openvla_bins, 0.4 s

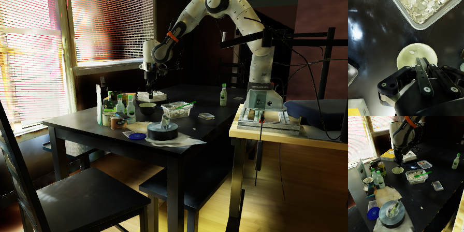R -146 -122 1566, 0 96 29, -15 29 -95, 10. Camera 427, 0 -96 -27

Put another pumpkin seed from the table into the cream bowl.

126 132 131 127 129 129 0
